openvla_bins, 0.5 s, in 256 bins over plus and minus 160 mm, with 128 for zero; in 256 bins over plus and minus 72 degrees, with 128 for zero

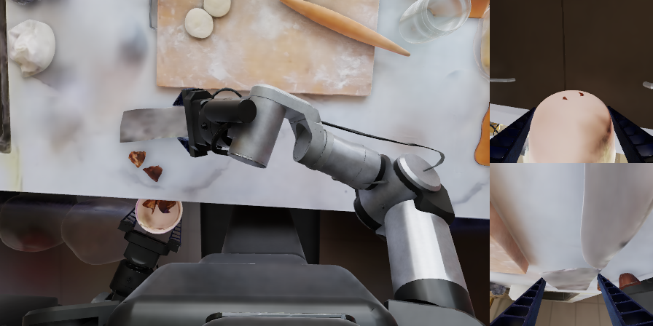R -143 -90 812, -53 -13 84, 10 97 22, 72. L -215 119 964, 38 -92 14, -92 -39 -3, 98. Camera 849, -3 14 -99

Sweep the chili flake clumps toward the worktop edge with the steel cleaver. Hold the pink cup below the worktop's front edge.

132 156 141 127 129 124 77 128 128 128 128 128 128 139
